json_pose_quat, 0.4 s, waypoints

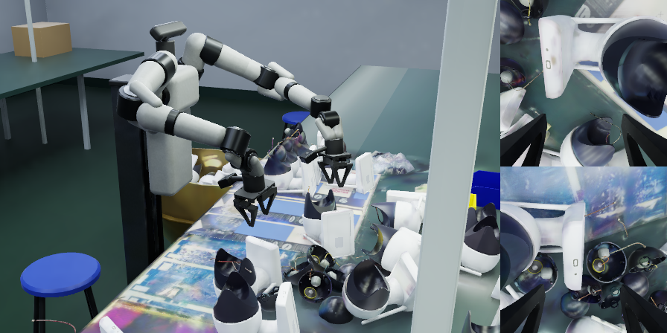R 407 -325 212, 6 15 -99, 28 94 16, 63. L 551 -7 213, 12 -13 -98, -64 75 -18, 63. Camera 860 -1660 869, -32 89 -34, 94 34 0
{"right": {"position": [0.407, -0.325, 0.212], "rotation": [0.019, 0.146, 0.986, 0.080], "gripper": 0.063}, "left": {"position": [0.551, -0.007, 0.213], "rotation": [0.036, -0.343, 0.935, -0.082], "gripper": 0.063}}

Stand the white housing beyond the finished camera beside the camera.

{"right": {"rotation": [0.020, 0.146, 0.986, 0.080], "gripper": 0.064}, "left": {"position": [0.557, -0.034, 0.210], "rotation": [0.026, -0.319, 0.944, -0.080], "gripper": 0.064}}
